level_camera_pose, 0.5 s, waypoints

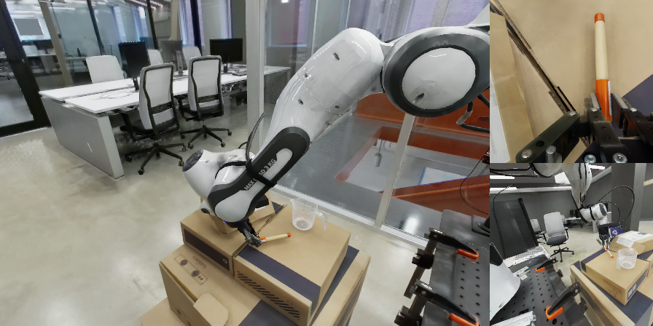R 24 564 574, 46 88 13, 27 0 -96, 16. Camera 595, -1 46 89, 100 2 0
R506641393546588513527500404016

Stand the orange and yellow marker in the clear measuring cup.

R512617394517598505532499405000
